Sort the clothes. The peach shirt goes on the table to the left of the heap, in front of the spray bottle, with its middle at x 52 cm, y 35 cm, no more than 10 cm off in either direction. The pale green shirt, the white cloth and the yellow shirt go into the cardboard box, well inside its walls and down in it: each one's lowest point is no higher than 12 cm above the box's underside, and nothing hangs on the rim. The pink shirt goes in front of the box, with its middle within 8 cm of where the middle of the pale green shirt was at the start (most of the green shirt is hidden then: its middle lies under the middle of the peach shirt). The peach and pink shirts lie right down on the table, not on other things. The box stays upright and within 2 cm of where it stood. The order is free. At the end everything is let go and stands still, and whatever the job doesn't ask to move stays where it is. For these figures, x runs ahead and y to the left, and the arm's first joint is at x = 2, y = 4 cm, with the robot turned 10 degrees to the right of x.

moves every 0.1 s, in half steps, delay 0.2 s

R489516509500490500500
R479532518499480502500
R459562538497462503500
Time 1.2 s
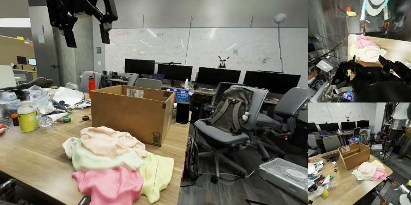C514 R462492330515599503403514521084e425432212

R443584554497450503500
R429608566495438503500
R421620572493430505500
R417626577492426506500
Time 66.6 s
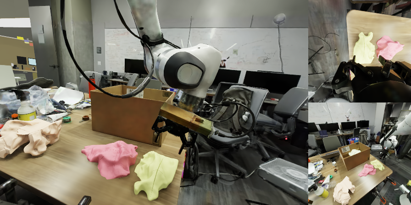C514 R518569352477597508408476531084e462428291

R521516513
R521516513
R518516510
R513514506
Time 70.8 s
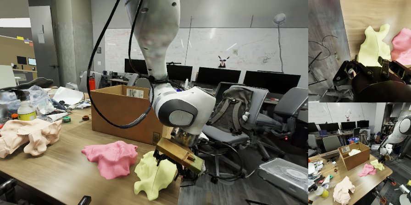C514 R519598354477597509412475541063e475444306

R516520512501498498460
R513520509501498498460
R509518505501498498461
R506516502498498499462
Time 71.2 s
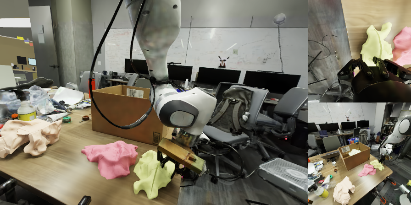C514 R521598355477597510412475541039e475445306

R504516501498500499462
R502514501
R503514500
R501514498
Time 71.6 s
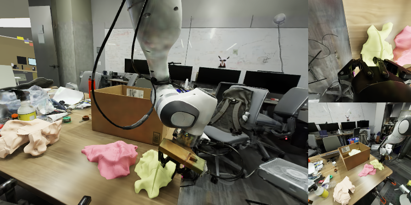C514 R521599356477597510412475540038e476445306

R501514498
R501514498
R501514498
R501514498
R501514498
R501512498
R501512498
R501510498
R501510498
R501490498
R503468497
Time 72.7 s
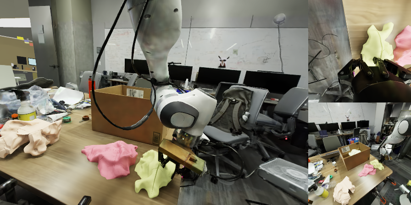C514 R521599356477597510412475540037e476445307

R501434498
R500400497
R495372493
R488352489
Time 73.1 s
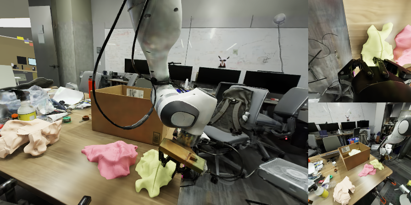C514 R522597357478597511412476540037e474444305

R480364483
R474382475
R471420469495500503490
R469450468495500503490
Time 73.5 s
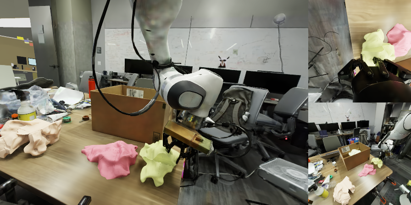C514 R525581360479597512411476539037e470437301

R472470468493500505490
R475478471492500503490
R478478473493500502490
R480478474493500502490
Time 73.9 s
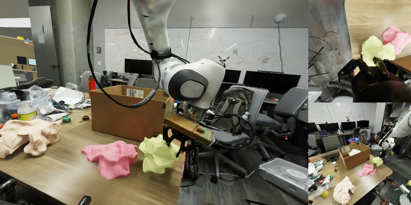C514 R523577359478597513412475539037e468434298

R483478480
R485480487
R491486492
R495494496
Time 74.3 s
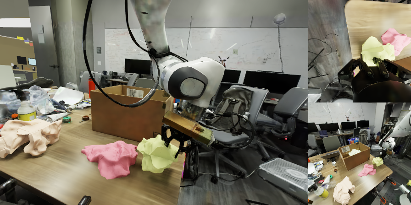C514 R521575356477597510412475540037e467432297

hold
R504504501
R505506504
R505506504
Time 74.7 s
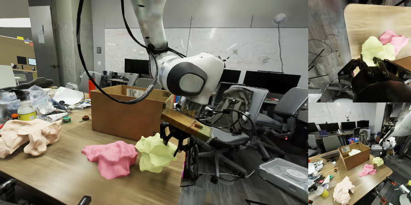C514 R520574355477597510412475540037e465431295

R505506504
R505506504
R505506504
R505506504
R505506504
R505506504
R506504505
R506502505
R506500505
R505500504
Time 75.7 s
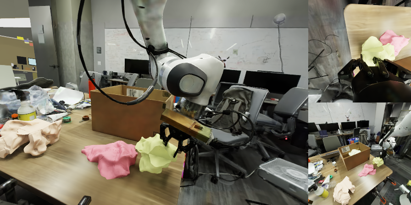C514 R520574355477597509412475540037e466431296

hold
R492480503498506499490
R480458504498510499490
R462420510497518495490
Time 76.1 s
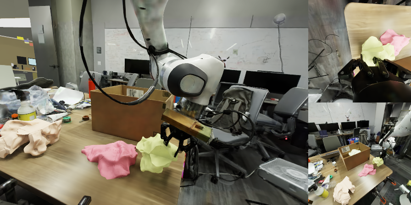C514 R521574356477597510412475540037e465431296

R444382512495524493490
R423344510492532491490
R404320504492536491490
R395310496492540491490
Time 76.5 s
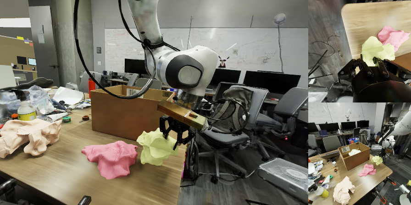C514 R519564361483598508416481550037e460427291

R392310490494542492490
R396314486494542492490
R398322486492542491490
R398330499489542491490
